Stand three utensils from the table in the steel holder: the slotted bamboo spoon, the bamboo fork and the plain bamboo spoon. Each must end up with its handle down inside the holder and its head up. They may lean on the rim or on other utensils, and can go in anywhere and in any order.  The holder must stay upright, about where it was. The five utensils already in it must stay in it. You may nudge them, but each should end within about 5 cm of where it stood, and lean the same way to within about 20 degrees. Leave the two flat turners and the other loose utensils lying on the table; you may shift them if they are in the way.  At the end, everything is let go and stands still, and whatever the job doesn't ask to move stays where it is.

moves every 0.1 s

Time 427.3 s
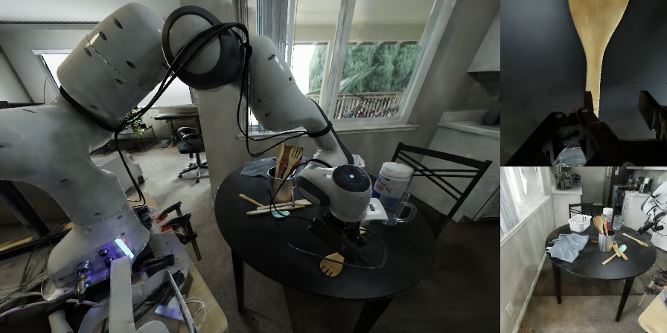C528 R583626351531590530439495579049e481490343

R515535496495500497500
R515523497496500497500
R513515498497500497500
R512512498497500497500
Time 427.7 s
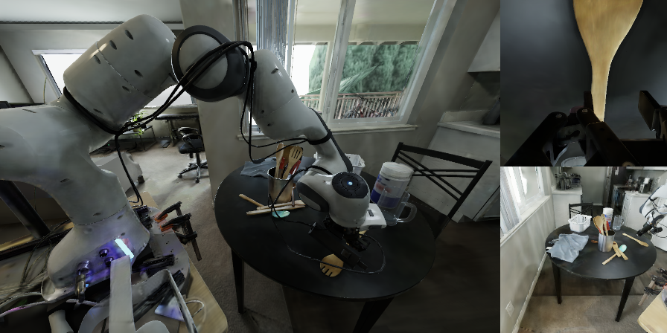C528 R585632351532590528439497579049e482496343

R510513498497500498500
R509514498497500498500
R507514498
R505511500
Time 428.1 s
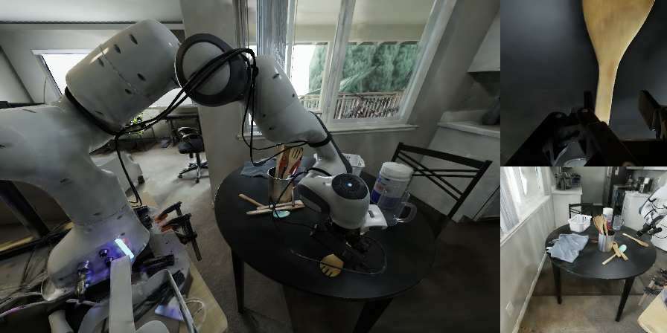C528 R586634350533591526439499579049e483498343

R503506501
R502501501
R501497501
R500496500
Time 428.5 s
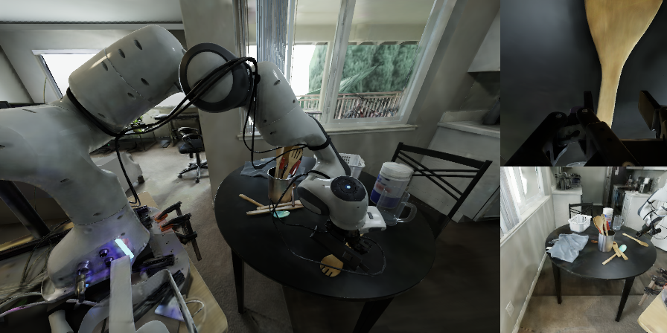C528 R587636350534591526439500579049e484500344

R499497499
R498498499
R497498499
R497498499
R497498499
R497498499
R497498500
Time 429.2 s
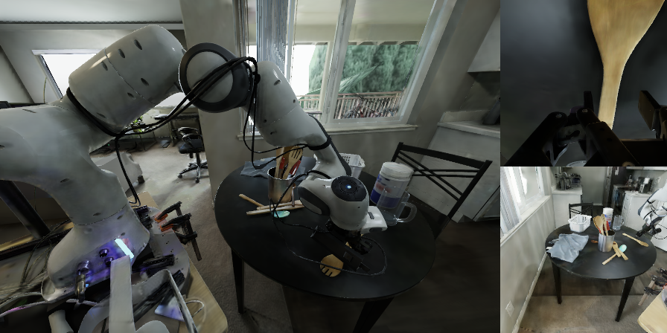C528 R588636350534591526439500579049e484500343

R497498501
R497498501
R497498501
R497498501
R497499500
R498499500
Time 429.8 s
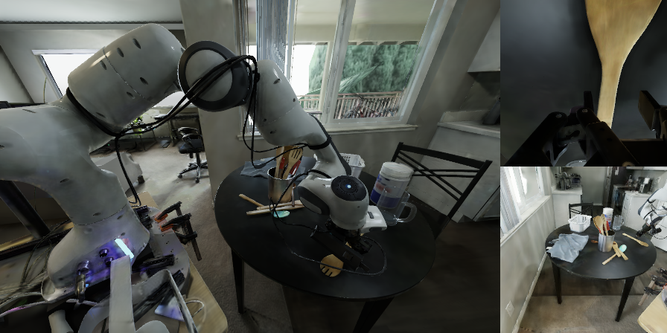C528 R587635350534591526439500579049e484499343

hold
hold
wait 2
R500509500
R499518499
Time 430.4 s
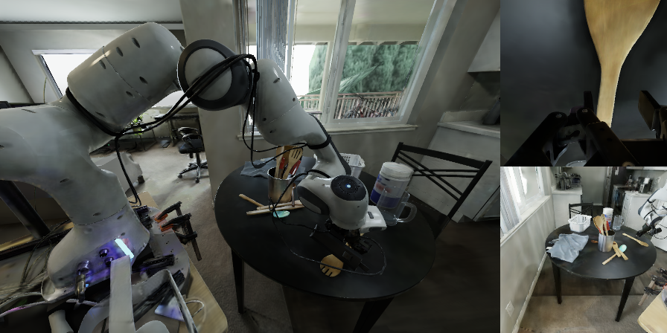C528 R587635350534591526439500579049e484499343

R500522499
R501525498
R504523498
R507520499
